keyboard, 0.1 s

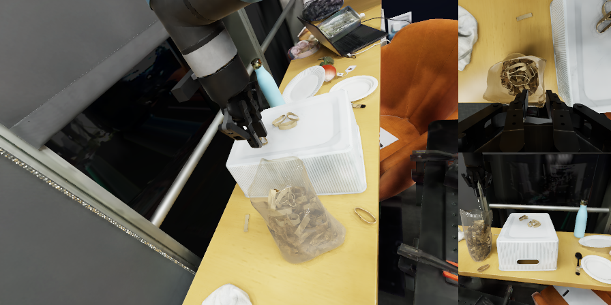R -75 253 358, 1 100 -1, 45 1 89, 25. Camera 583, -31 57 76, 88 48 0

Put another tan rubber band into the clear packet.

> d1 f33 w56
